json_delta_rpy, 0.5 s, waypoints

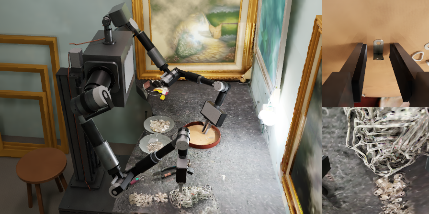R 393 -415 84, -1 0 -100, 0 -100 0, 82. L 505 66 17, -34 -24 -91, 58 -81 0, 19. Camera 422 -1559 1287, -9 82 -56, 99 11 0

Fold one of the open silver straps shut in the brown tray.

{"right": {"position": {"x": -0.3, "y": 0.0, "z": 0.0}}, "left": {"position": {"x": -2.0, "y": -3.5, "z": 22.4}, "rotation": {"roll": 15.1, "pitch": -19.6, "yaw": -3.1}, "grip": 0.22}}
